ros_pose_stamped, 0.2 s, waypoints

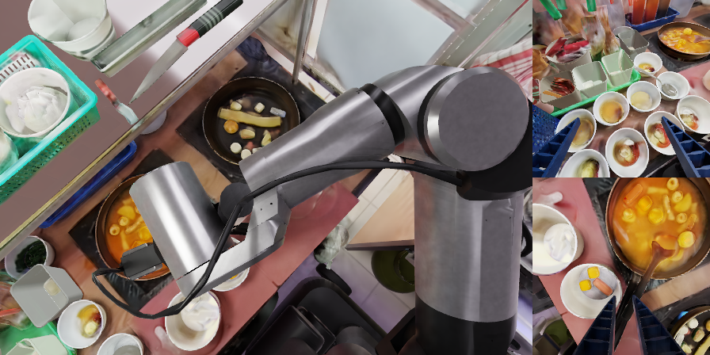R 346 -87 148, 12 14 -98, 93 -37 6, 20. L 244 403 179, 73 -34 -59, -42 -91 0, 101. Camera 245 -159 721, 16 -17 -97, -72 -69 0
right_pose: {position: {x: 0.3459, y: -0.0872, z: 0.1481}, orientation: {x: -0.822, y: -0.562, z: -0.087, w: 0.025}}
right_gripper: {position: 0.0205}
left_pose: {position: {x: 0.2436, y: 0.4030, z: 0.1786}, orientation: {x: 0.869, y: -0.194, z: 0.444, w: 0.097}}
left_gripper: {position: 0.1010}

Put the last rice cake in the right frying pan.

right_pose: {position: {x: 0.3044, y: -0.0302, z: 0.1413}, orientation: {x: -0.783, y: -0.608, z: -0.124, w: 0.040}}
